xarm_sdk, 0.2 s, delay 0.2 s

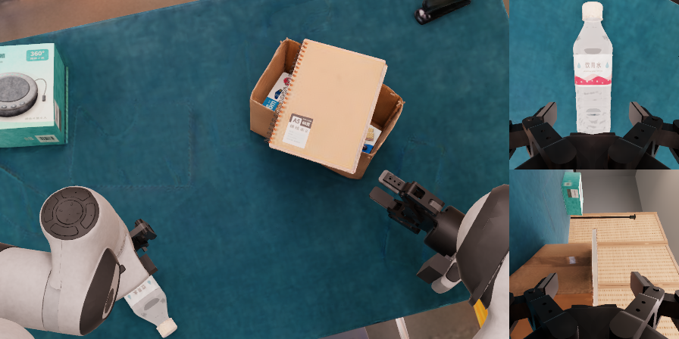R 387 -298 152, 74 67 0, 0 0 100, 85. L 359 144 108, 0 1 -100, -41 91 1, 85. Camera 118 -33 1252, 29 -6 -95, -21 -98 0
right.set_servo_cartesian([386.8, -297.9, 151.7, 90.0, -0.3, 131.9])
right.set_gripper_position(847)
left.set_servo_cartesian([359.2, 143.7, 108.4, 179.5, 0.0, -155.5])
left.set_gripper_position(849)

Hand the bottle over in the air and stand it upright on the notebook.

right.set_servo_cartesian([388.1, -298.1, 151.5, 90.1, -0.2, 132.0])
right.set_gripper_position(849)
left.set_servo_cartesian([358.0, 142.5, 55.2, 179.7, -0.2, -155.4])
left.set_gripper_position(850)
